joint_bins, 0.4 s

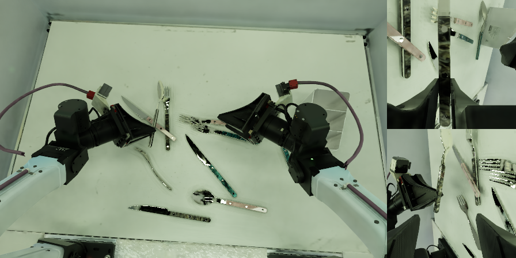R joints 15 93 42 26 -37 63, 360 -78 150, 55 76 -34, -3 -39 -92, 61. L joints -7 91 38 14 39 -53, 337 133 101, 52 -70 -49, 15 -48 86, 12. Camera 157 -4 749, 28 2 -96, 6 -100 -1

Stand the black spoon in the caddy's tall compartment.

134 198 152 219 106 189 145 126 182 129 252 167 51 0
